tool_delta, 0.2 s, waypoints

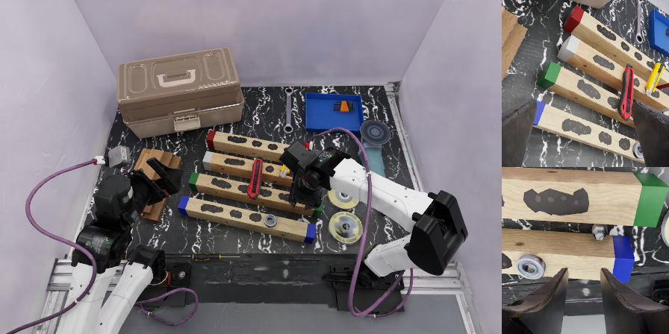R 130 823 360, -2 97 25, 98 7 -21, 32. L -235 694 379, 15 36 92, 85 -52 6, 91. Camera 947, -1 86 51, 100 2 0

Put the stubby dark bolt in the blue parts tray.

R490515512491498501499 L500500500
